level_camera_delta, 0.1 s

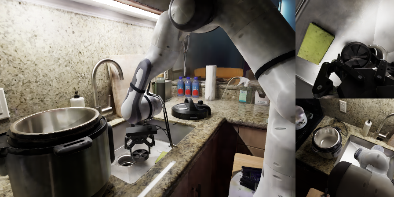R -51 469 774, 2 100 -1, -99 2 -13, 86. Camera 354, -1 23 97, 100 3 0

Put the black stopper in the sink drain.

R458481511500518500460
